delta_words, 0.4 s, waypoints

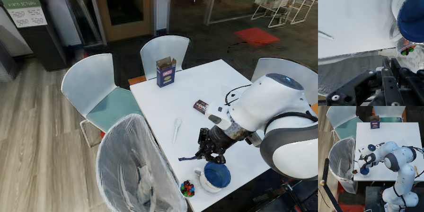R 156 528 227, -33 94 -7, 26 2 -97, 9. Camera 672, 1 76 65, 100 -2 0

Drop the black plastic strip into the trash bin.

R left 118 down 11 near 27 tipaway 3 ccw 7 tipright 10 close 9
